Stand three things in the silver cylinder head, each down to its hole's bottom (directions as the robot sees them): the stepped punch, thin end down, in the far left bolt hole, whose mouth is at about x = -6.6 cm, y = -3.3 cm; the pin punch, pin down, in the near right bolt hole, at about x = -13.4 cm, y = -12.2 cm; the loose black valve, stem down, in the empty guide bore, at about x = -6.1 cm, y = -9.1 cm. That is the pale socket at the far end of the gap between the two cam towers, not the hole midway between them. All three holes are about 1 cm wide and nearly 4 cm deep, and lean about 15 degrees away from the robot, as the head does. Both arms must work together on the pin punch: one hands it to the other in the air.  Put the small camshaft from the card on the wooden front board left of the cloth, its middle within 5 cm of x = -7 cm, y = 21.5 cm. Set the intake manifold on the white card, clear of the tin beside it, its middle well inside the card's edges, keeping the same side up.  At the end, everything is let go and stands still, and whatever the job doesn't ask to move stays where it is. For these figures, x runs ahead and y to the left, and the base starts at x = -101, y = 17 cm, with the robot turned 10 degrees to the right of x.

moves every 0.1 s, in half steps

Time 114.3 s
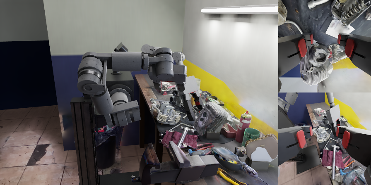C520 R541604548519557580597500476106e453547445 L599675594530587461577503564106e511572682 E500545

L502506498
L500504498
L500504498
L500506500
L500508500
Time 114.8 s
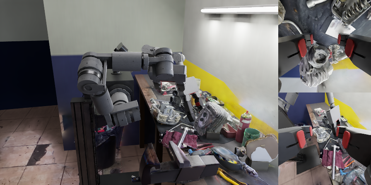C520 R541604548519557580597500476106e453547445 L599676594530587461577502564106e512572681 E500545

L500506500
hold
L500504500
L500504500
L500504500
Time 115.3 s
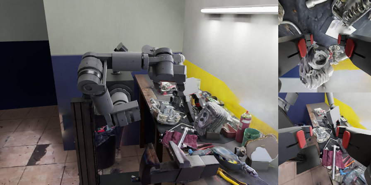C520 R541604548519557580597500476106e453547445 L599677594530587461577502564106e512573681 E500545

L500504500
L500504500
L500504500
L500500500
L500500500
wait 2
L494502499
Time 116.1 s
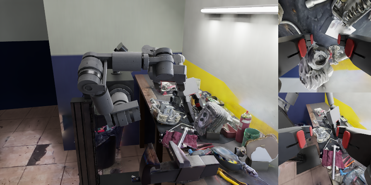C520 R541604548519557580597500477106e454547445 L599677594531587461576502564106e512573682 E500545

L490502497
L485500494500502500500
L479500493500504500500
L480486499500504500500
L483470504
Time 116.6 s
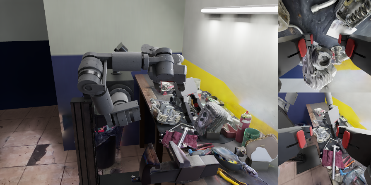C520 R541604548519557580597500476106e454547445 L595677593530587461578502562106e509569682 E500545

L486446524500488500500
L494424542502476500500
L501414563505450497500
L500416579507430497500
L506432582509420495500
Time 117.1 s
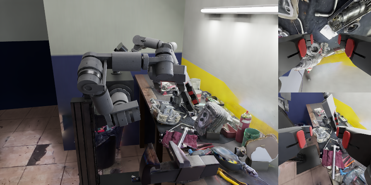C520 R541604548519557580597500476106e453547445 L594657608544587479545499589106e494553676 E500545

L508450580509416495500e418454371
L510472580509416495500
L514494579509416495500
L515520559507448497500
L512546540504476501500
